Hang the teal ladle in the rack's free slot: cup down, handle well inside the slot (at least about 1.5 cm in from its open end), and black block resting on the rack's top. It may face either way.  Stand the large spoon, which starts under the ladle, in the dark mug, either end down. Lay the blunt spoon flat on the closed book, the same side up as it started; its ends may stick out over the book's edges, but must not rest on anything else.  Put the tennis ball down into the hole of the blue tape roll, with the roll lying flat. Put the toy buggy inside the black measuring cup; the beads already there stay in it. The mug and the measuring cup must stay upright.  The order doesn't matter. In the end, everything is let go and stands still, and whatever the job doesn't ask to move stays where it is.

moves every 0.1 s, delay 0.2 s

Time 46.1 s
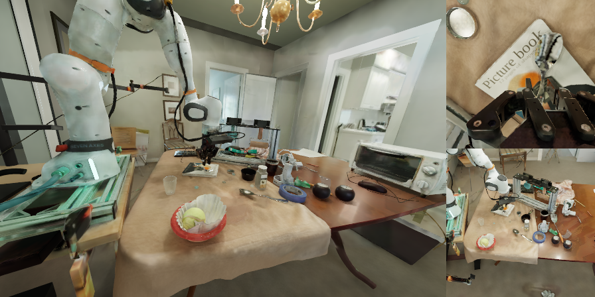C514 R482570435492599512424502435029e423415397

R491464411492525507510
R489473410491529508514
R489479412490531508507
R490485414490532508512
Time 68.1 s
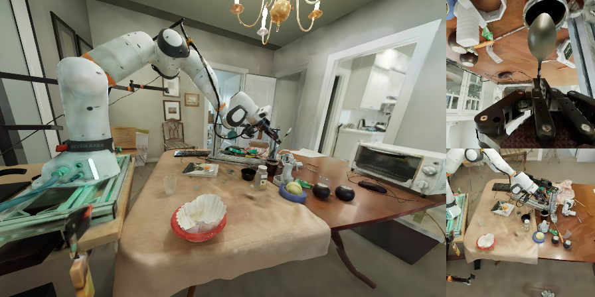C514 R582536442576565502498499600008e439446423

R511491504
R508492504
R506493504
R505495504
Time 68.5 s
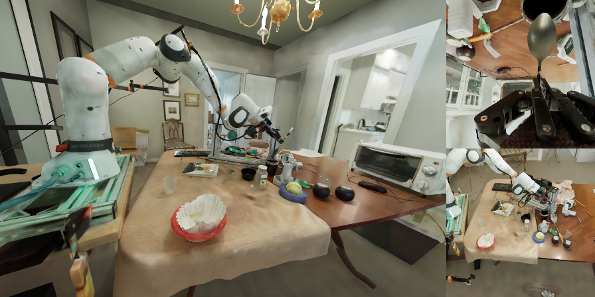C514 R586535443578562502498500600008e439449425

R502498503
R500501502
R499502500
R499502499
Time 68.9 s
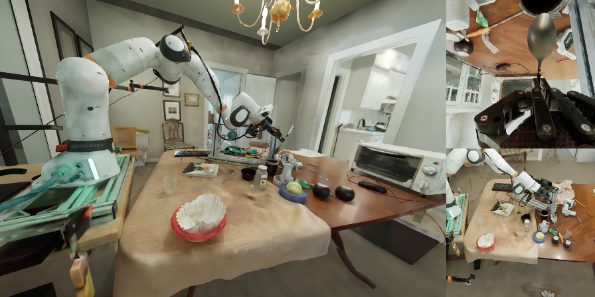C514 R587533444579561502498500600008e439450425

hold
hold
hold
hold
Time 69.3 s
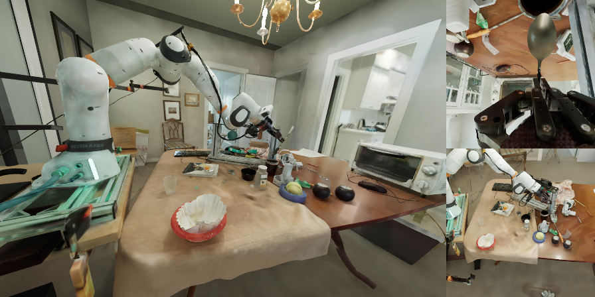C514 R587533444579562501498500600008e439450426

hold
R504509499
R508518499
R507533499
R505546500
R501550501
R499549503
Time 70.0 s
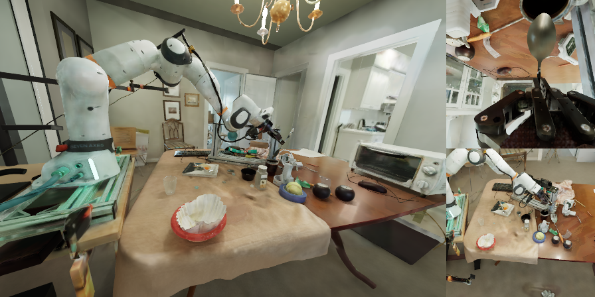C514 R587538443578563500498501600008e440453426

R499538504502499497492
R500528504502499496492
R501518504502499496492
R502511503502499496492
